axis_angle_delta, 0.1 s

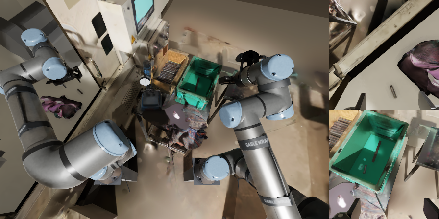R 374 -370 432, 49 -1 -87, -3 -100 0, 87. L 424 477 351, 7 11 -99, -51 86 6, 74. Camera -83 -41 1017, 46 0 -89, 1 -100 0

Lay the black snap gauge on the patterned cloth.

right gripper: 8.7
left position: -3.3 10.8 -2.5; rotation: -0.30 0.46 0.83 10.5; gripper: 7.8
